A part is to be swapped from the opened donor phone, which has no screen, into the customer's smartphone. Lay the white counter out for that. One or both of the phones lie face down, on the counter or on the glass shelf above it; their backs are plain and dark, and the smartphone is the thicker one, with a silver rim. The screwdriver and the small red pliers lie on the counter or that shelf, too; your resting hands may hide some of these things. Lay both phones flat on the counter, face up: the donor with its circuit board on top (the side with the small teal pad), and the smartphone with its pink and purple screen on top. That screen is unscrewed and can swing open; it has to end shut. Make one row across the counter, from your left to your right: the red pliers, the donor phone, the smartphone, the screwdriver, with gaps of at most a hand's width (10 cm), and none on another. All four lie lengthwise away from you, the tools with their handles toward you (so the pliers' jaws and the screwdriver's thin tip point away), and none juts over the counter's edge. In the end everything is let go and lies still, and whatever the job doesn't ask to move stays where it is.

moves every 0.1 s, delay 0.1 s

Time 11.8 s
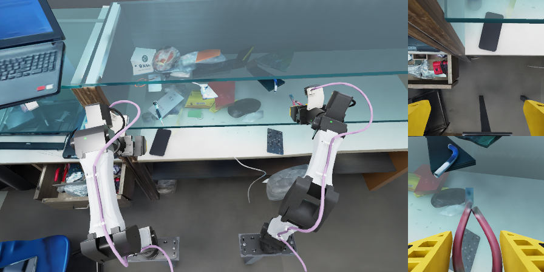C557 R585677395484552584598499519046 L429674352499590544600500503093

R496472497507498500500
R496473497507498500500
R496473497507498500500
R496473497506498499500
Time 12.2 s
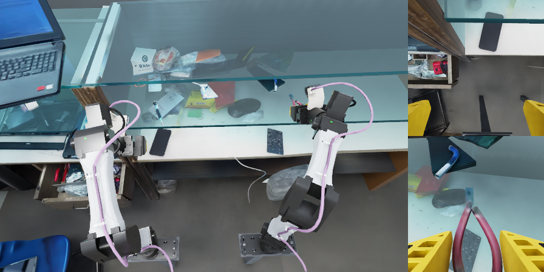C557 R584676395483551584598500519046 L429674352499590544600500503093

R497476497505499499500
R497483497504499499500
R498494498
R500503499
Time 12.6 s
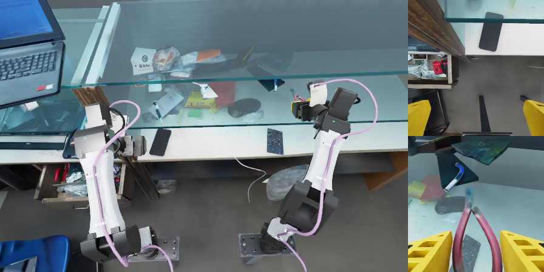C557 R583668394482546587598498521046 L429674352499590544600500503093

R502507501
R502507501
R501507501
R501507501
R501507501
R501507501
R501506501
R501506501
R501506501
R501506501
R501506501
R501506501
R501506501
R501504501
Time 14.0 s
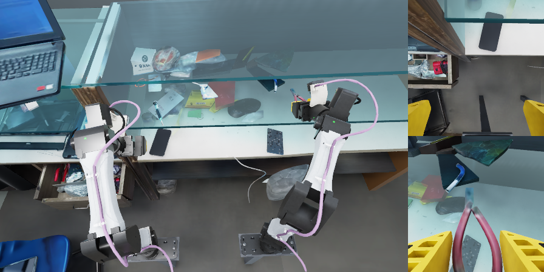C557 R583669394482546587598499521046 L429674352499590544600500503093

hold
hold
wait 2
R495496494 L501501503504500500500
R489493489 L501503506507501499500
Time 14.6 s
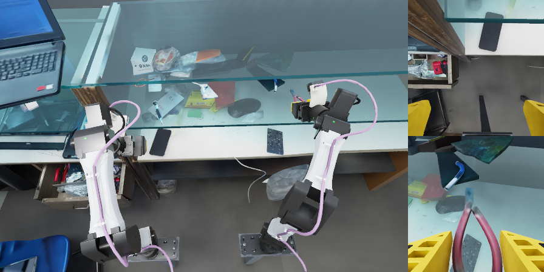C557 R584670394482547587598499521046 L429674352499590544600500503093

R480489478 L504504513515502499500
R472482469 L506500521523503498500
R467475461503501497500 L510499526529504499500
R464473460504501497500 L512498530531506499500
